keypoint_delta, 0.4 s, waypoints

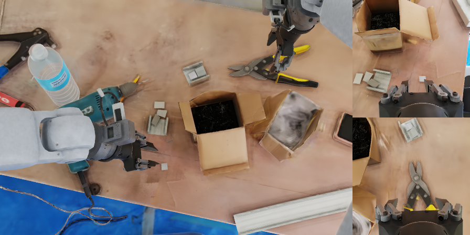R 241 911 472, -12 99 0, 1 0 100, 82. L -51 942 220, 50 86 6, 12 0 -99, 33. Camera 992, 0 95 32, 100 0 0

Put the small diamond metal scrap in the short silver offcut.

R500500500499500495500500504 L505513485500501502502500494
